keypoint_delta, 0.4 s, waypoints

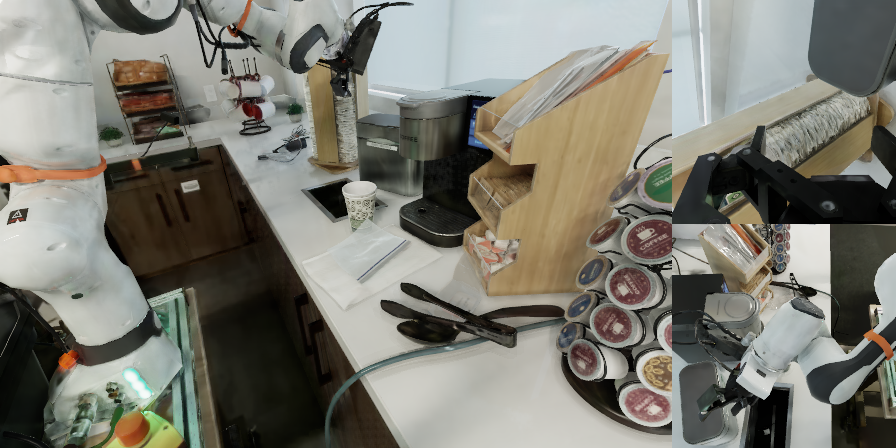R 43 120 1068, 28 62 73, -43 77 -48, 88. Camera 762, -5 49 87, 100 10 0

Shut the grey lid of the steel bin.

R493507485501511493500500494
